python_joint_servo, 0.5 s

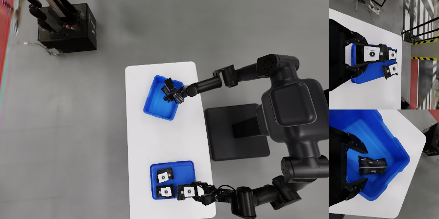R joints -23 -14 16 -77 -86 10 -87, 480 -301 49, 10 -36 -93, -91 -41 6, 91. L joints 14 25 21 -129 36 74 2, 407 375 139, 64 0 -77, 1 -100 0, 63. Camera 559 103 1282, -2 -23 -97, -100 8 0
right.servo_j([-0.395, -0.244, 0.285, -1.347, -1.497, 0.175, -1.523])
right.gripper.move(0.091)
left.servo_j([0.237, 0.434, 0.375, -2.251, 0.621, 1.294, 0.032])
left.gripper.move(0.063)

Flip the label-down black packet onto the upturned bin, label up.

right.servo_j([-0.404, -0.237, 0.283, -1.337, -1.491, 0.166, -1.524])
left.servo_j([0.241, 0.442, 0.375, -2.248, 0.631, 1.291, 0.040])
left.gripper.move(0.025)
